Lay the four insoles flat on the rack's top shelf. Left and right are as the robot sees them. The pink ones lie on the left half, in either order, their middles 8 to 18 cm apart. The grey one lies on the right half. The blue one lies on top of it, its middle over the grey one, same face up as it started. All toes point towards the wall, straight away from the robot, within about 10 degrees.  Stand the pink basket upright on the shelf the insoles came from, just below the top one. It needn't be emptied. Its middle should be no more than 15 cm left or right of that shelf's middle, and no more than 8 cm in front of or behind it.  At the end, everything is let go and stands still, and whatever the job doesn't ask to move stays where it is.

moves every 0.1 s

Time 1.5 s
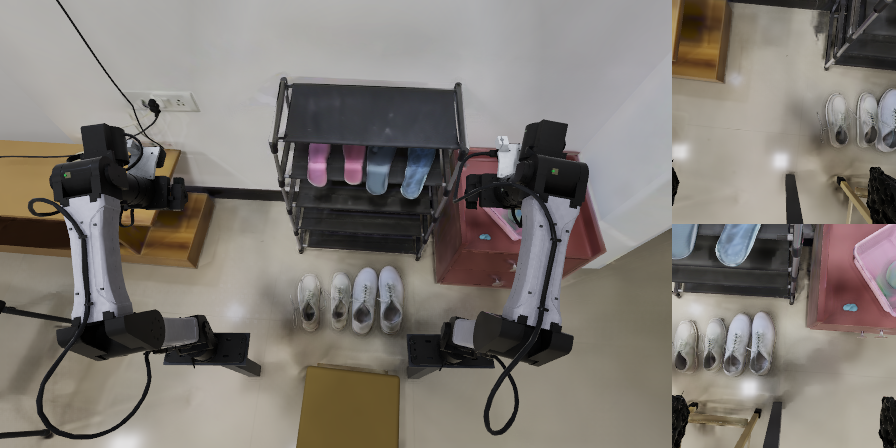C562 R578667355499590544600503497094 L399669356500590544600500501094

R501497516509505499500 L502497516509495501500
R501493531517509498500 L503493532517490501500
R493499538524511498500 L519499539523489501500
R484500539528512498500 L531501540527490500500
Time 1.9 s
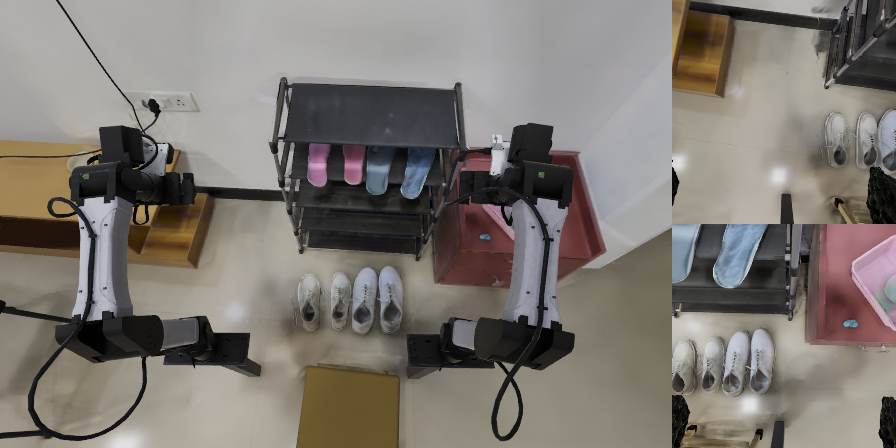C562 R576672361501586552600502494094 L404673363497586551600500504094

R471507535530511499500 L546507537528493499500
R465509536532510500500 L552509538530493498500
R460513537533510501500 L557511539530494496500
R460512538534510503500 L558510540531494495500
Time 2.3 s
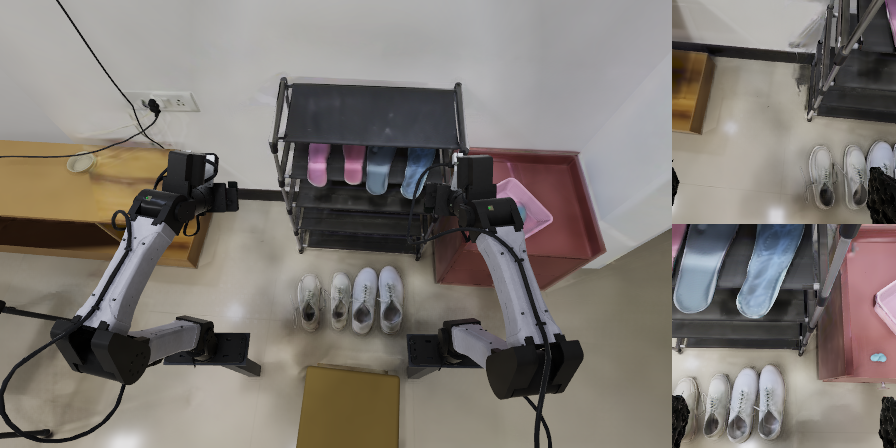C562 R563683366503576565600501493094 L421684369499577563600501501094

R459511538534510504500 L558507541532493493500
R459508537534509505500 L559506541532493492500
R460506536533509506500 L560509541530494492500
R461509535531509506500 L560514539528494492500
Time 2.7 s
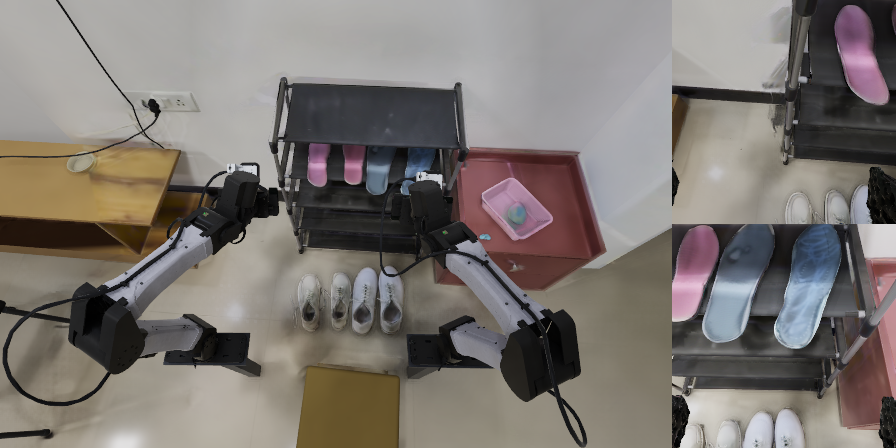C562 R545699373504559580600502494094 L444697378502561579600499498094

R463512533528509506495 L559515536527494492495
R464512529527509506495 L559515534527495492495
R462514527525507505500 L559521531524496493500
R461518524522504504500 L560527527521498495500
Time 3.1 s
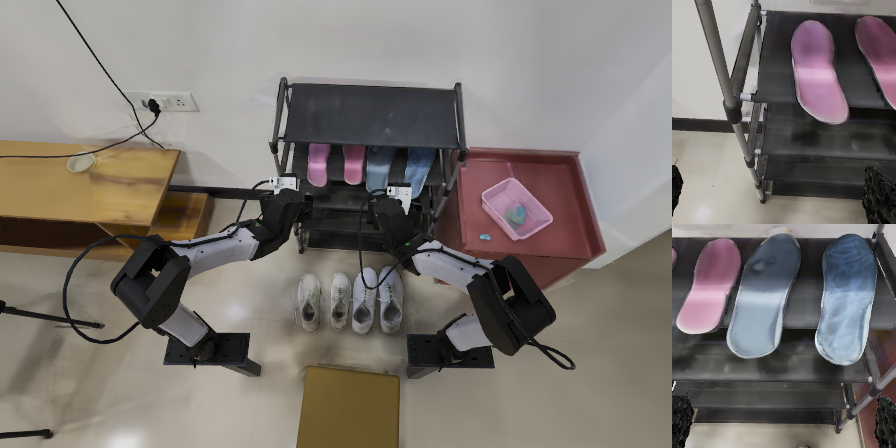C562 R532713380505547588600501493090 L464712386504548587600500496090

R468527524516503502500 L552533526516499497500
R477534524510502500500 L545533529512500499500
R492524525508504500500 L528515535511498498500
R499512527507505501500 L515502537510496497500
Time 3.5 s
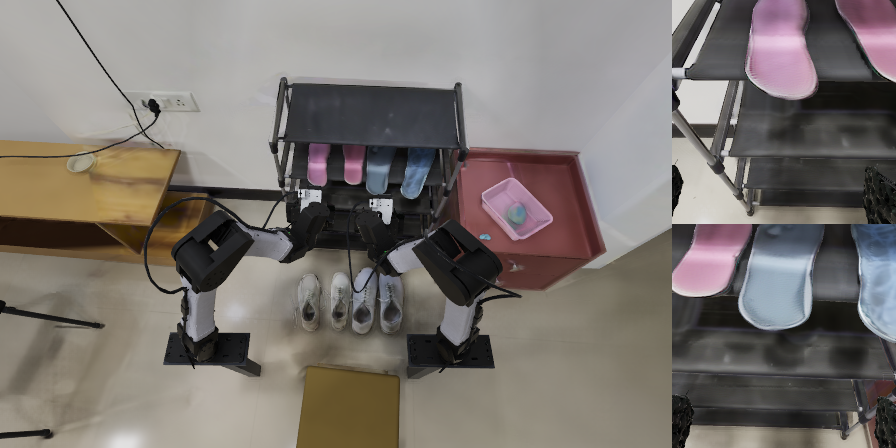C562 R526731383507546588600496493090 L476730391504545589600503494090

R499491524509505503500 L506490527509496496500
R499483520509504504500 L502487518508497497500
R500484513507503502500 L498488513506497498500
R501488510506503501500 L498491510505497499500
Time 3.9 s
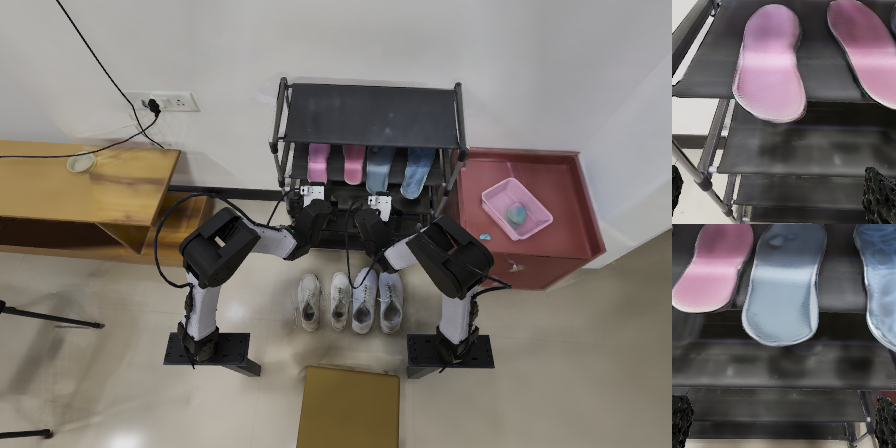C562 R525730387508543590600499492090 L478729395505542591600500494090

R501489509505503501500 L498493509504497500500
R501490509505503501500 L497493509504497500500
R501492507504502501500 L498494508503497500500
R502496504 L499496506
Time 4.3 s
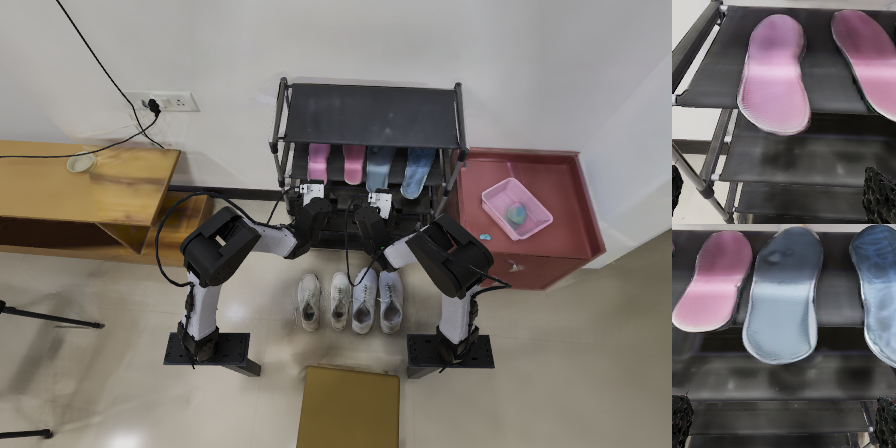C562 R525727389509540591600500490090 L478728397503539592600500496090

R501499502 L500498503
hold
hold
hold
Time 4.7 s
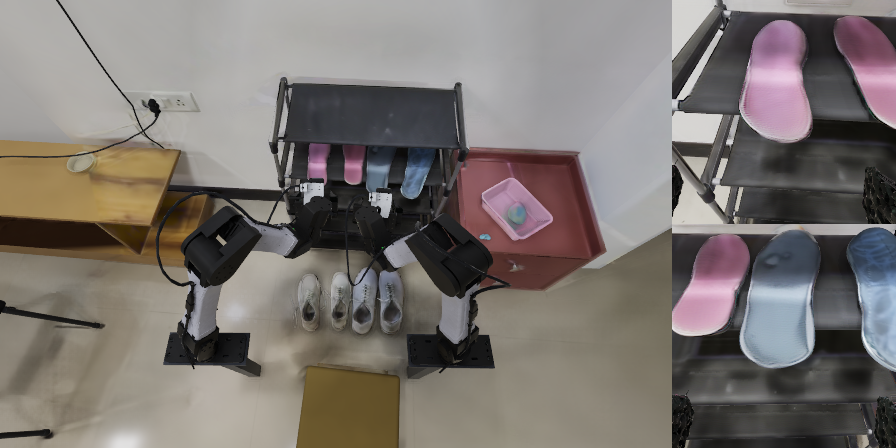C562 R525727389509539592599500490090 L477727397502538592600501497090

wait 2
R499508505495498500500 L499516500490502502500
R498517509491497499500 L497531500480502504500
R499520521489498500500 L497530513477501502500
R500523527487498500500 L498527522477501500500
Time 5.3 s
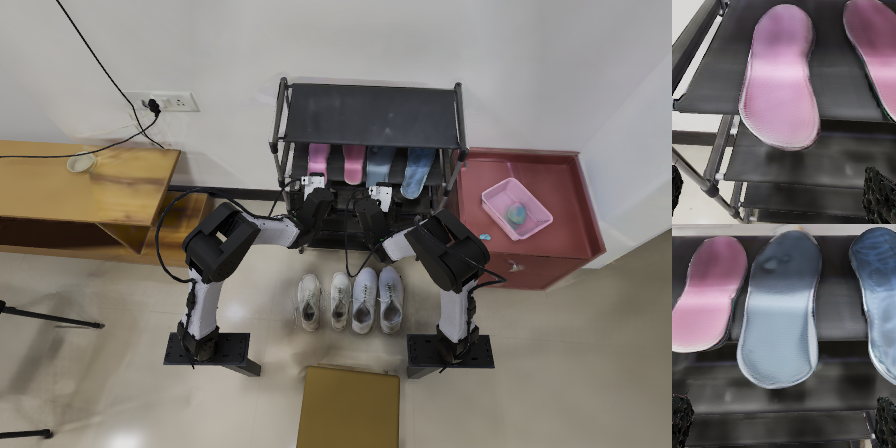C562 R526728395510541591599501488090 L477729403500547588600502499090

R500520531489498501500 L501518530482500497500
R500516531492498502500 L504511533487500495500
R499517523494498501500 L506513525490501496500
R498519517494497501500 L506517516492502497500
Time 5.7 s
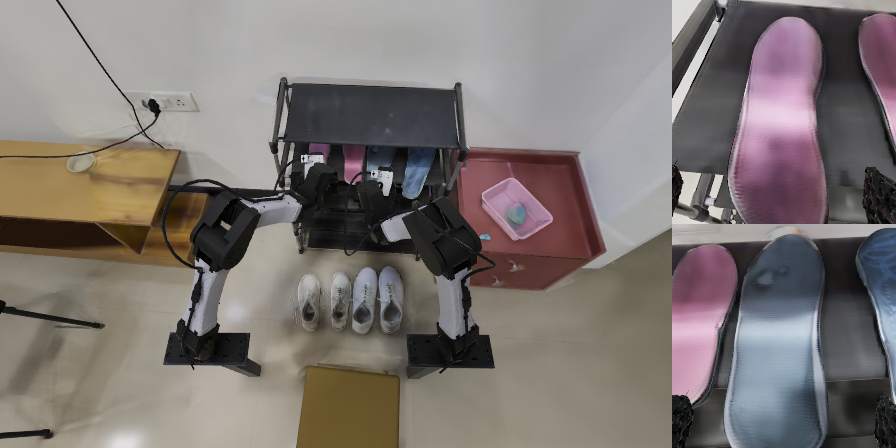C562 R527729406512543590599503486090 L477728416499551586600499502090

R498522509494497500500 L504524506492502498500
R498523505495497500500 L504527501493502498500
R498525501494497499500 L503526498493502498500
R498525499494497499500 L502524498494502498500
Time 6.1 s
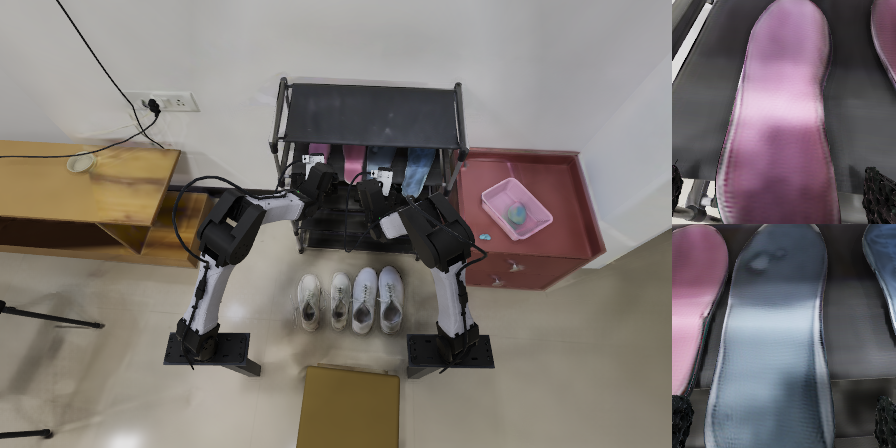C562 R528736409512546588599502485090 L477735418498555584600500502090

R497516500496497500500 L503516498495502498500
R496508500498497501500 L504510498496502497500
R496504500499497501500 L505505498497502496500
R495503500499497501500 L505504498497502496500
